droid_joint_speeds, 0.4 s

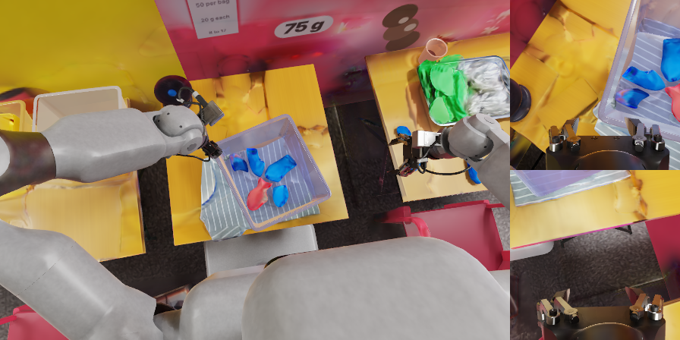R joints -152 4 93 103 15 -11 -53, 328 -430 168, 13 22 -97, 98 -20 8, 82. L joints -60 -59 114 -113 -112 34 -12, 440 112 235, 21 -12 -97, -83 -55 -12, 68. Camera 127 26 1129, 23 -3 -97, -15 -99 0

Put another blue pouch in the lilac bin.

[-0.04, -0.19, -0.02, -0.30, -0.36, 0.60, -0.12, 0.07, -0.16, -0.04, 0.27, 0.21, 0.22, 0.06, 0.37, 0.22]
